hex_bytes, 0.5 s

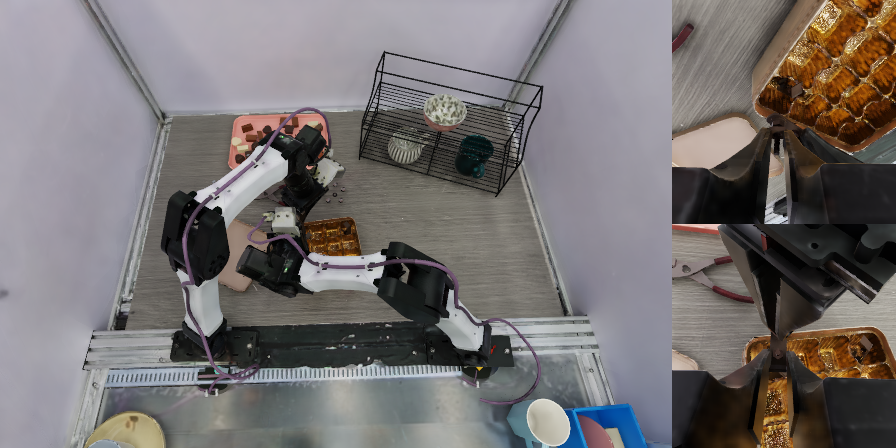R -102 830 406, 11 27 96, 98 -17 -6, 14. L -95 821 442, 18 98 3, 67 -10 -73, 11. Camera 939, -1 89 45, 100 1 0

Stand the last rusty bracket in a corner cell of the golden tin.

7F87E97FC8157ED81CFFF7FF7FD8567F87FB69BFFF
